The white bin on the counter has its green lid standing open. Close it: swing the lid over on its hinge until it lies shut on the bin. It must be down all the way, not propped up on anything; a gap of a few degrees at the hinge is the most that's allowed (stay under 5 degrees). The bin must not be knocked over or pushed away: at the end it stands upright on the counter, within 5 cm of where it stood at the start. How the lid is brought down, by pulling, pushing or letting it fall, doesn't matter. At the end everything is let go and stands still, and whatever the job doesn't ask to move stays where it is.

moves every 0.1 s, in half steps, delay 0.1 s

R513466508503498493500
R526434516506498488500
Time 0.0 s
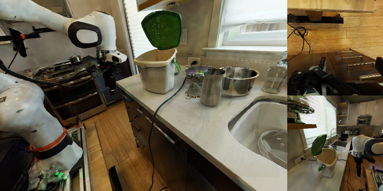C530 R443571383475597504452484586084e368465315

R543392526512496479500
R552364529513494474500
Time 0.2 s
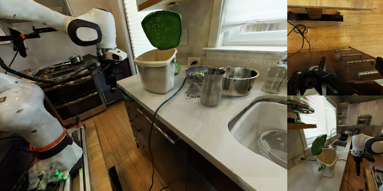C530 R445568385478597506451484586084e368465315

R558348530515492470500
R561346528516492467500
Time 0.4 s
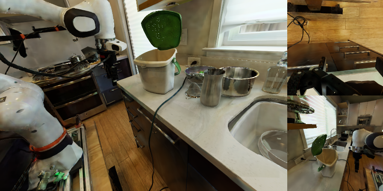C530 R451556389486598510449484584084e365466313

R565350530516492464500
R569356532518490463500
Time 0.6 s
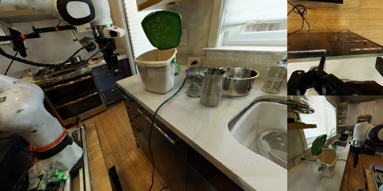C530 R455547391493599514447484583084e364467312

R576360535519490462500
R584364539520490459500
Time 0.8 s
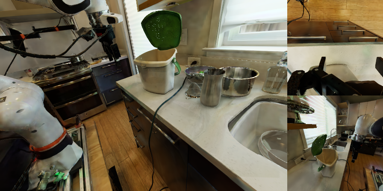C530 R460537394501598519444485582084e362468311

R592370543522490458500
R596372545520490456500
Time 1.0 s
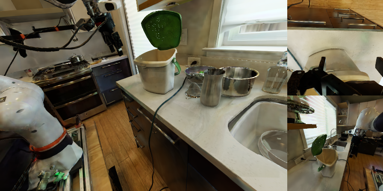C530 R467524398513596526440487579084e362468310

R601376549522490458500
R606380553520490459500
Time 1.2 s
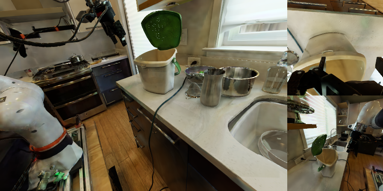C530 R472517401521593530438489578084e362468311

R612386558518490460500
R617390562518490463500
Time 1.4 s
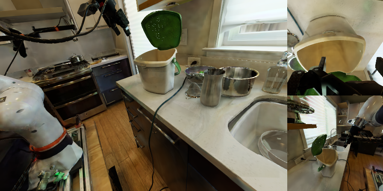C530 R481506405532587537435491575084e364467312

R623398570516490464500
R625402576516492467500
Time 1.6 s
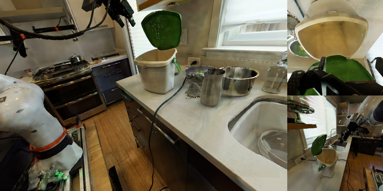C530 R489498409539582542433494574084e367466314

R615420576512492475500
R604434571509492479500
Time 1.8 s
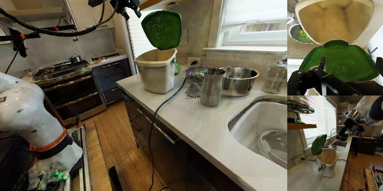C530 R496492414545577546432496573084e372464317

R596444567507494483500
R574456553505494487500
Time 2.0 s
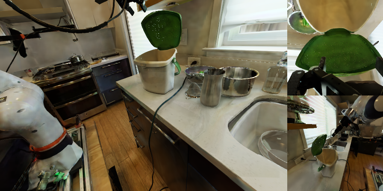C530 R501489418547575547431498572084e376463319

R573462554505496489500
R575464557504496492500
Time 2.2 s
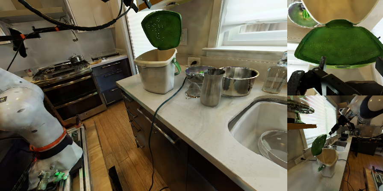C530 R506487421549573548431499572084e380462322

R580466561503496493500
R571470555502496496500
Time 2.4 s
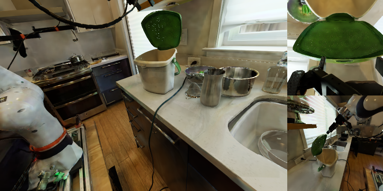C530 R512484425549572549430499572084e385462326

R567480553
R559486549
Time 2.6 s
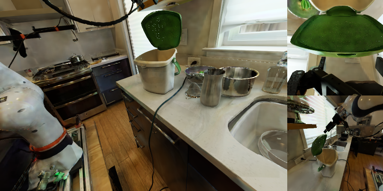C530 R516483429550571549430499572084e389462329

R551488545
R544490538
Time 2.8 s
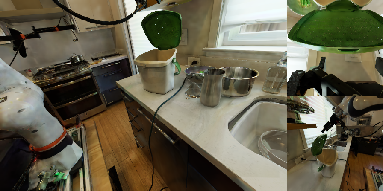C530 R519483431550571549430499572084e392462331

R538490532
R530490525
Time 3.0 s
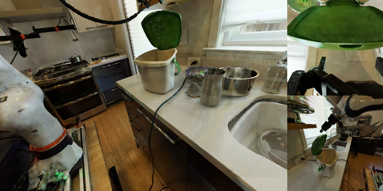C530 R522483434550571550430499571084e395462334

R525490522
R521492519
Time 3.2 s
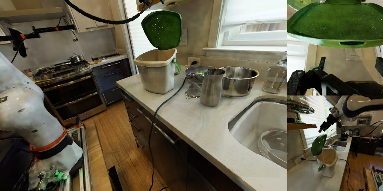C530 R524483435550571550430499571084e397462335

R519492521
R518492519
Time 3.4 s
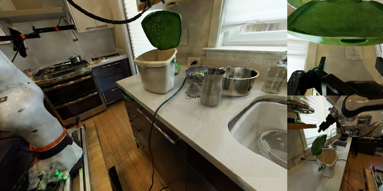C530 R525483436550571550430499571084e399463336

R516494516
R513494511
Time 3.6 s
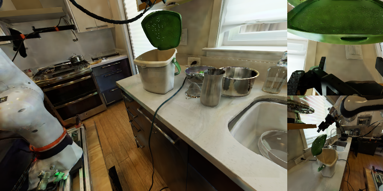C530 R526483438550571550430499571084e400463337

R507494507
R505494504
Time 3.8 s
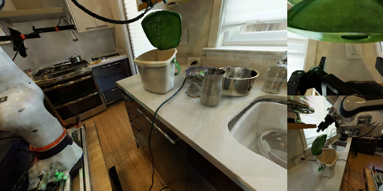C530 R527483438550571550430499571084e400463338

R502494503
R502494503
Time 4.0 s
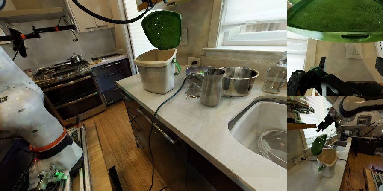C530 R527483438550571550430499571084e401463338

R501496502
hold
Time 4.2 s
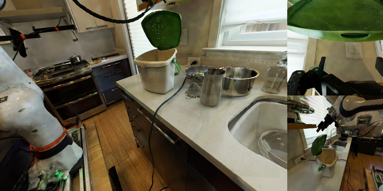C530 R527482438550571550430499571084e401463338

hold
hold
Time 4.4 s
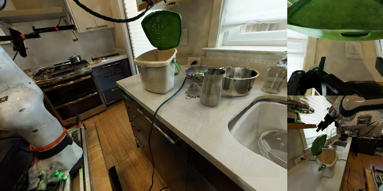C530 R527482438550571550429499571084e401463338

hold
hold
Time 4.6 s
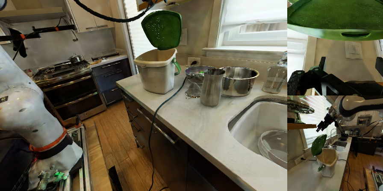C530 R527482438550571550429500571084e401463338

hold
R510512510
R521526522
R525544524
R528554526
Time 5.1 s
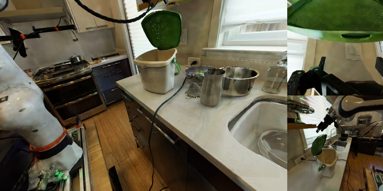C530 R528485440549572549429500570084e403464339

R513552508
R493546490504500495500
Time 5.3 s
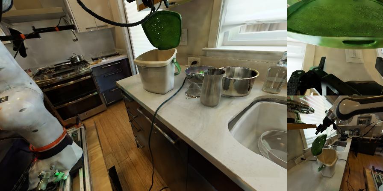C530 R530489441548572549429500570084e404464340

R469536470504500495500
R452528453
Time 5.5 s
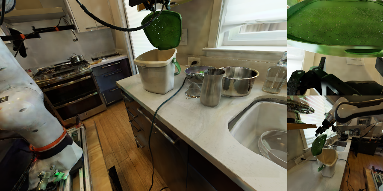C530 R531492441549572549429500570084e404464341

R436526440
R426528430
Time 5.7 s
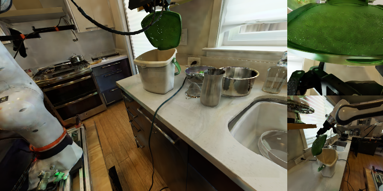C530 R529495440549572549429501570084e402464339

R421536426
R419546423
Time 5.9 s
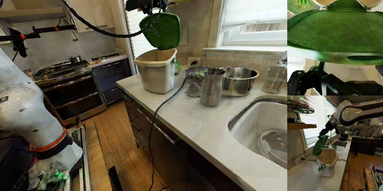C530 R524497435549572549429500570084e397462335

R415550421
R413550419
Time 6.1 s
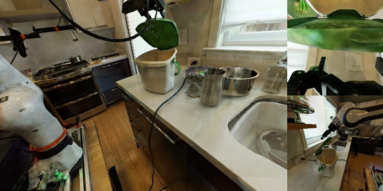C530 R520500430549572549429500570084e393462331

R427538434
R427516434
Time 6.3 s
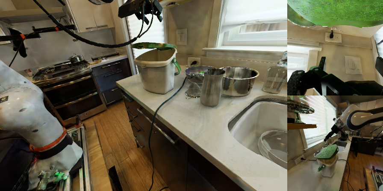C530 R517503426549572549429500570084e389462328

R429498438504500495500
R431488441504500495500
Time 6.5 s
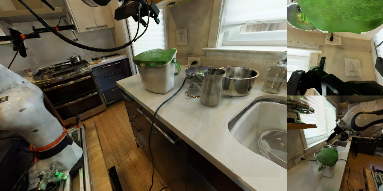C530 R512504422549572549429500570084e384462324

R445490453
R437478446
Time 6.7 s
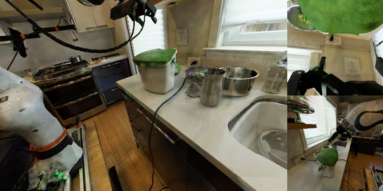C530 R510502419549571550429500570084e381462322

R429468438
R440474447
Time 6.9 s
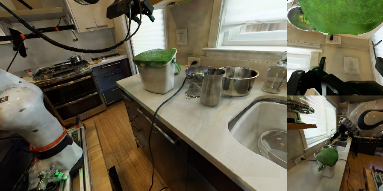C530 R506500416549571550429500570084e377463318

R454484456
R471500469
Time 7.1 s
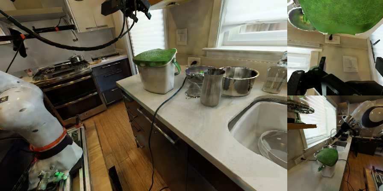C530 R502496413549571551428500570084e373464316

R483512480
R490516485
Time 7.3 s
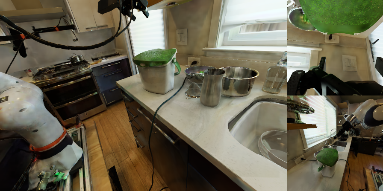C530 R501496413549570551428499570084e372464315

R491514487
R492508489
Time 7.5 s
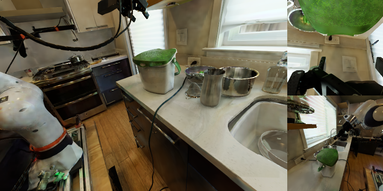C530 R501497412549571551428499570084e372464314

R493500490
R495496493
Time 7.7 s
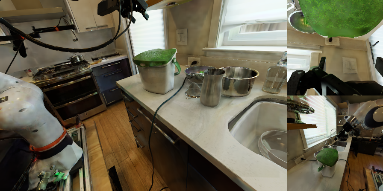C530 R501498411549571550428500570084e371465314

R497496500
hold
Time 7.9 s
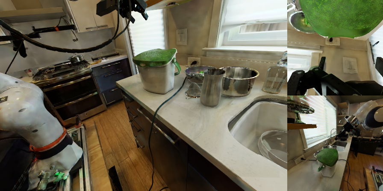C530 R500498411549571550429500570084e370465314

R504500502
R507500503
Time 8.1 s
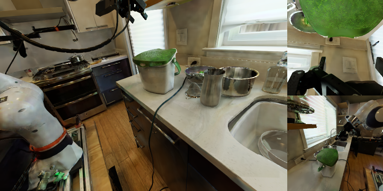C530 R499498411550571550429500570084e370465313

R507500503
R504500502
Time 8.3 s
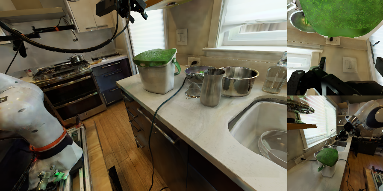C530 R499498411550571550429501570084e369465314

R504500502
R504502502
R504502502
R504502502
R504502502
hold
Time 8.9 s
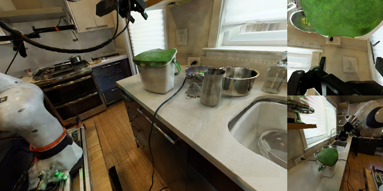C530 R500498411550571550429501570084e370465314

hold
hold
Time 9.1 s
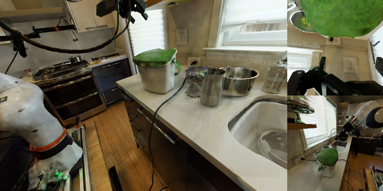C530 R500498411550571550429501570084e370465314

hold
hold
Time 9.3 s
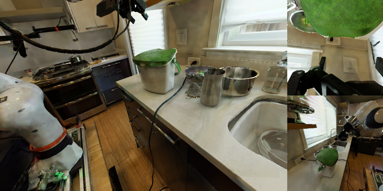C530 R500498411550571550429501570084e370465314

hold
hold
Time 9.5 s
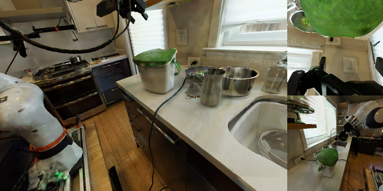C530 R500498411550571550429501570084e370465314

hold
hold
